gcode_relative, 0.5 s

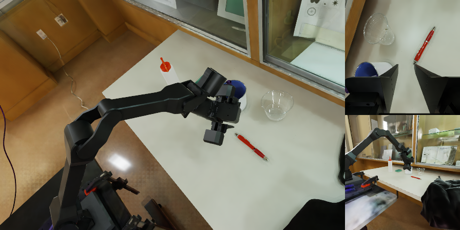R 555 -114 84, 43 -25 -87, -87 -37 -33, 35. Camera 310 -403 704, 17 60 -78, 70 -63 -34

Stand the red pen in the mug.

G91 G1 X-14.1 Y-28.2 Z-15.6 A2.8 B8.3 C-19.0 S35.2
